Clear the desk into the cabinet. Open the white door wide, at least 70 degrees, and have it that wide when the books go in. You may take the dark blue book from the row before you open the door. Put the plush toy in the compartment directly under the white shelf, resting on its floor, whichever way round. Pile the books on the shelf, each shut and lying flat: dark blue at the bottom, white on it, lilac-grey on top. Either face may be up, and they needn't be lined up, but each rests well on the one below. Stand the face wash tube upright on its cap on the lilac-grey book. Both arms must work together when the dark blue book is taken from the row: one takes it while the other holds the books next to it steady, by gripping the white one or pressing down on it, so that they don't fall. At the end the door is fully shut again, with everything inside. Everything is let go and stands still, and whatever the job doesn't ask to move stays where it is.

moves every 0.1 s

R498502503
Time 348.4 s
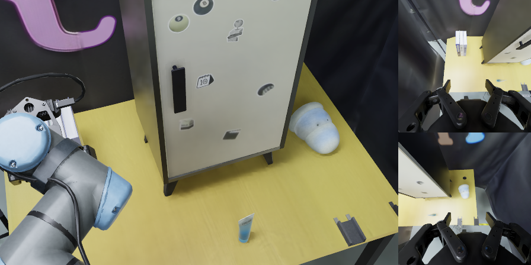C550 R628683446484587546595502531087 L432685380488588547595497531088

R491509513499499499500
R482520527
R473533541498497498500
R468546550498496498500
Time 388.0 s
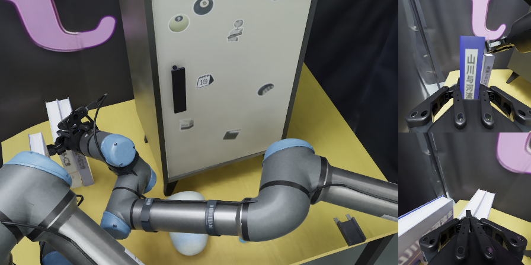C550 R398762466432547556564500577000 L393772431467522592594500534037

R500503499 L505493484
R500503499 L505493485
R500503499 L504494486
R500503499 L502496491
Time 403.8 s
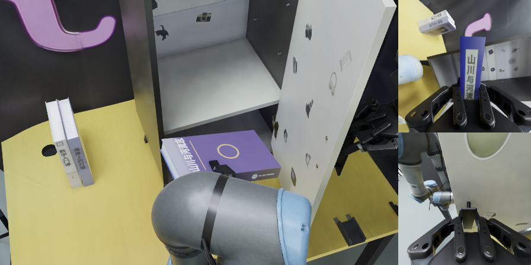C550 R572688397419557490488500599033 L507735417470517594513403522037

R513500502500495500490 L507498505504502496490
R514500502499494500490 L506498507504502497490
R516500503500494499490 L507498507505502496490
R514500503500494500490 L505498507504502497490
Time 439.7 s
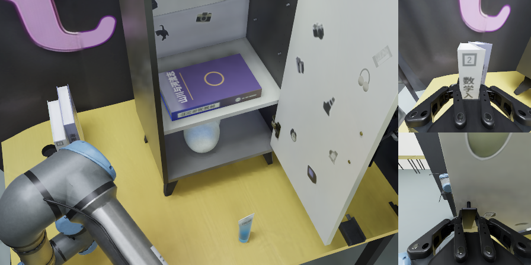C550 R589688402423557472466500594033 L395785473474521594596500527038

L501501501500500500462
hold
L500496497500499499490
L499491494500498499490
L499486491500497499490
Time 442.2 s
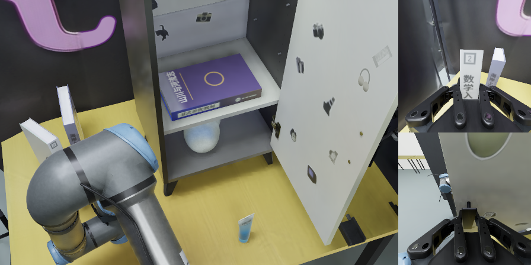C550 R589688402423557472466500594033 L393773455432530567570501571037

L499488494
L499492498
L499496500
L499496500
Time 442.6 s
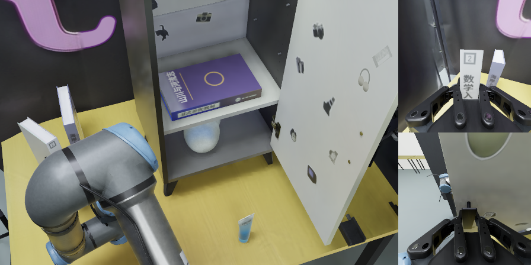C550 R589688402423557472466500594033 L393771454432530567570500571037

L499497500
hold
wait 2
L507499500501499499490
L526496498502499497490
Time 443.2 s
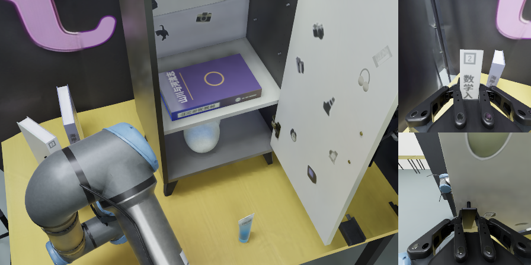C550 R589688402423557472466500594033 L394770453431530566569500572037

L554492495503498494490
L581487488504498491490
L600484478504497489490
L611481464505496489490
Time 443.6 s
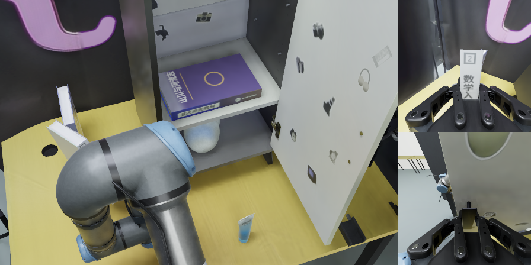C550 R589688402423557472466500594033 L422765447433534566567489574037

L614478448505495489490
L610475433507495491490
L599472421507496492490
L585472414508496495490
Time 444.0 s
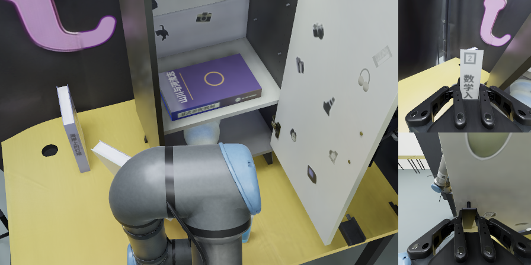C550 R589688402423557472466500594033 L460756421433537565560475576037

L567471412508497496490
L550474417509497498490
L534477429508498498490
L521482445506499499490
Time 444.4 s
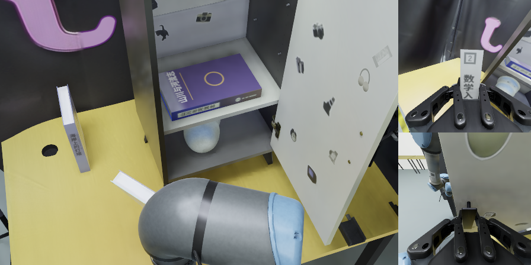C550 R589688402423557472466500594033 L477746392432532566557465575037

L510488466504500500490
L504495484
L502500496
hold
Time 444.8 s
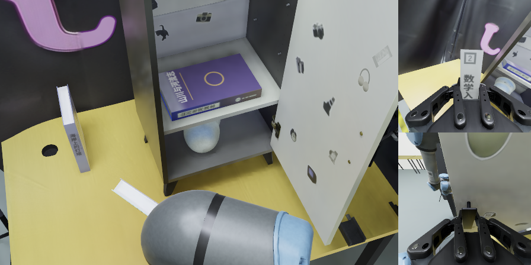C550 R589688402423557472466500594033 L479744386432530567557463574037

hold
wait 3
L503500506503500497490
L513498521510502489490
L528493542521506478490
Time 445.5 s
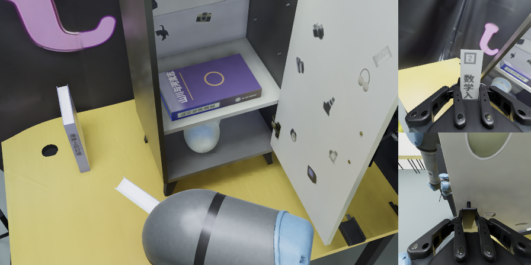C550 R589688402423557472466500594033 L482744390436531570554454570037

L542486559531509468490
L551476569536512462490
L556466570538514460490
L556458564536516461490
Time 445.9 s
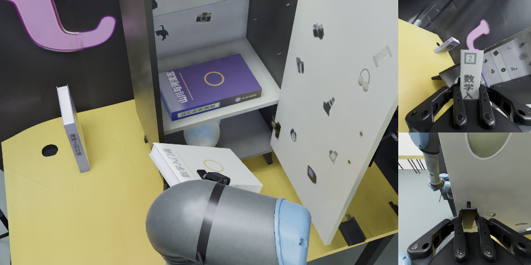C550 R589688402423557472466500594033 L501735413461521590529410533037

L551457552532516465490
L540462538524514472490
L526474522516510483490
L511487509507505492490
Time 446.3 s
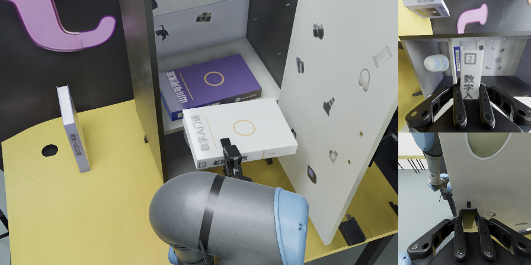C550 R589688402423557472466500594033 L515723426481504598500400504037

L503497502
hold
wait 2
L498499506
L496499512501499500490
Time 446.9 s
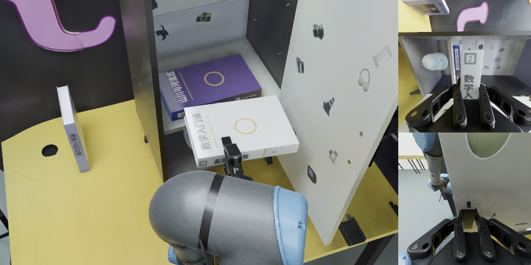C550 R589688402423557472466500594033 L515722427482504598499400503037

L494500516
L494501516
L494500514500499501490
L494500514
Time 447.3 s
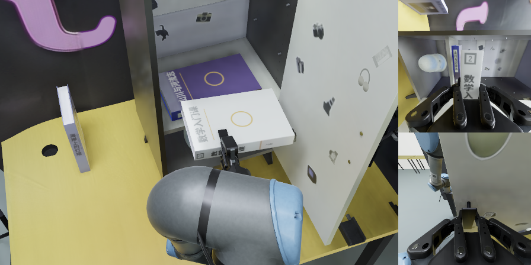C550 R589688402423557472466500594033 L513722432480503598499400503037

L494500515501498501490
L493501516
L494501516
L494501514
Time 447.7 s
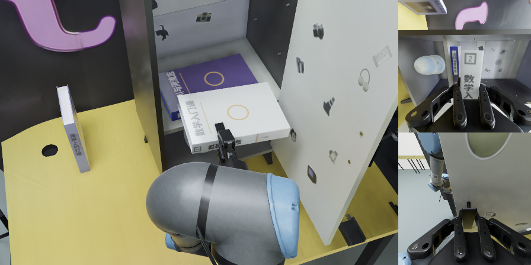C550 R589688402423557472466500594033 L511722438479502598500400502037

L495500514
L494500515501499500490
L494500516
L494501516
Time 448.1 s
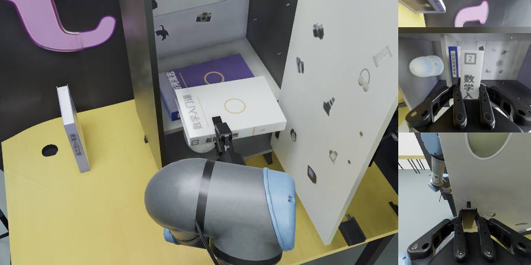C550 R589688402423557472466500594033 L509722443478501598500400501037

L494500514500499500490
L494501514
L495501515500498500490
L494501516
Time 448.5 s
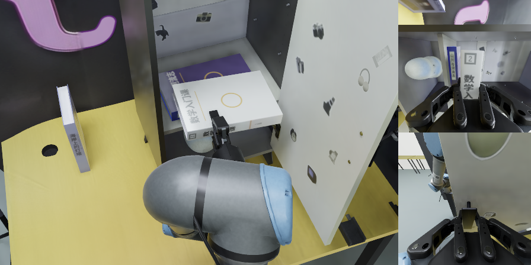C550 R589688402423557472466500594033 L508723449477501597499400501037

L495501516
L495501514500499501490
L495501515
L495500515
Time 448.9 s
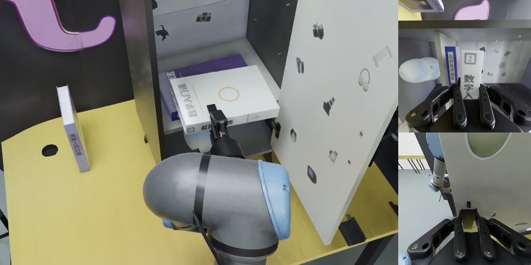C550 R589688402423557472466500594033 L506723454475501597500400501037

L495501516500499500490
L495501516
L495501515
L495503514500499500490
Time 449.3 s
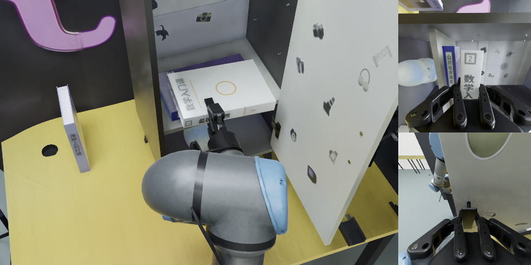C550 R589688402423557472466500594033 L505723459475500597500400501037

L496505514
L495507515
L495507515500499500490
L497505510
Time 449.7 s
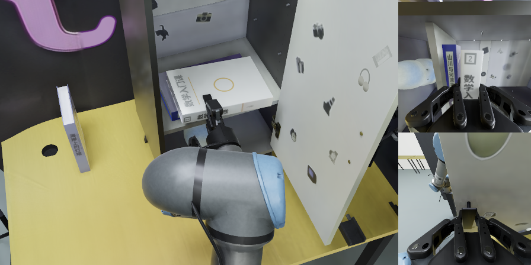C550 R589688402423557472466500594033 L504725464474500597500400500037

L498505505
L499504501
L499505501
L499505500
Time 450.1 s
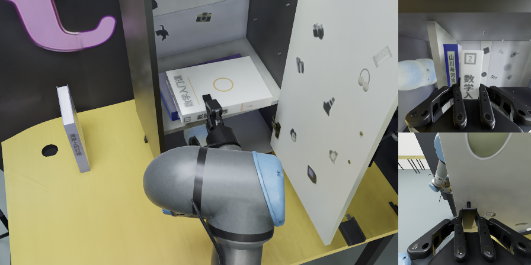C550 R589688402423557472466500594033 L504726465473500596500400500037

L499505500
L500504500
L500503500500500500517
L500503500500500500517
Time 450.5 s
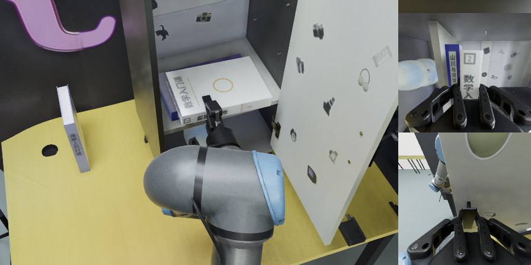C550 R589688402423557472466500594033 L503727465473500596500400500038

L500502500500500500517
L500502500500500500514
hold
hold
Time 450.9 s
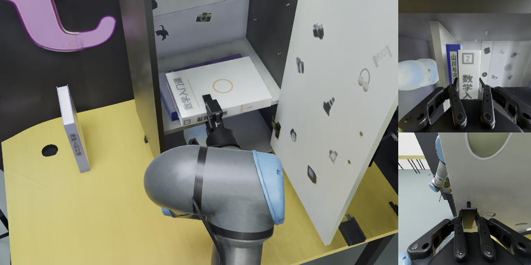C550 R589688402423557472466500594033 L503727465473500596500400500054

L502500495
L504500489499500500500
L506501484
L506499484498500500500
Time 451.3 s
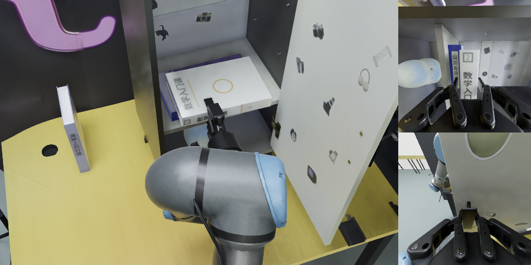C550 R589688402423557472466500594033 L505728461473501596500400501054

L506499486
L506499485
L506500485500501499500
L506499484
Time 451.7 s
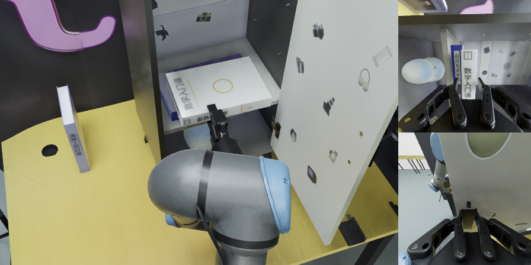C550 R589688402423557472466500594033 L507728456474502596500400502054

L506499484499501499500
L506499485
L503499491493501521500
L501499497487502543500
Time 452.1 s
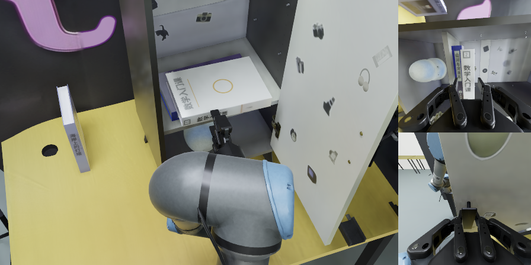C550 R589688402423557472466500594033 L508728452475504597513401507054

L500499500482502560500
L500499499482502559500
L500499499483502559500
L500499499483502559500
